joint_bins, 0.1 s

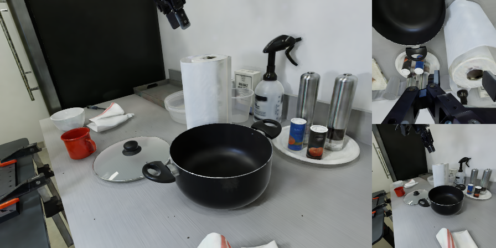R joints -4 -2 -17 -127 2 149 -8, 584 -215 378, 39 -10 -92, 26 97 1, 59. Camera 257 -673 390, 51 74 -43, 79 -60 -10

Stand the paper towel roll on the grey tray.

127 139 130 136 132 133 126 156
